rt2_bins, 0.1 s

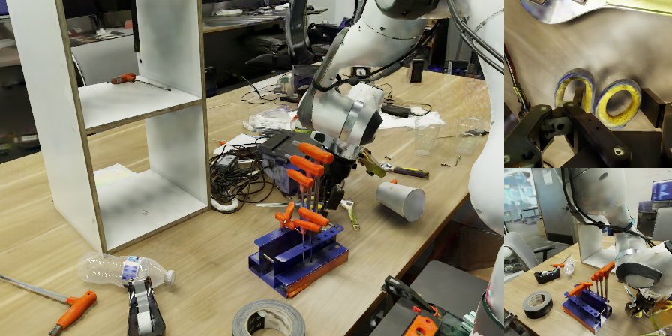R 518 -279 18, 17 22 -96, -76 65 1, 55. Camera -33 558 634, 62 -65 -45, -72 -69 0

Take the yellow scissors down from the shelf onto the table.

0 128 128 127 128 128 128 210
